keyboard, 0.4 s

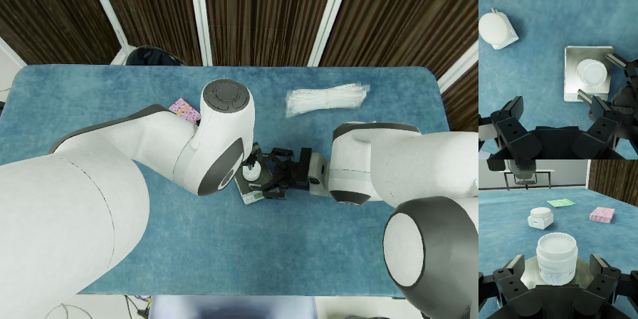R 49 807 304, -92 31 23, 24 0 97, 80. L -15 708 263, 1 100 0, 93 -1 37, 85. Camera 850, 0 92 39, 100 0 0

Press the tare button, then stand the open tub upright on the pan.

R> d46 r35 s11 z5
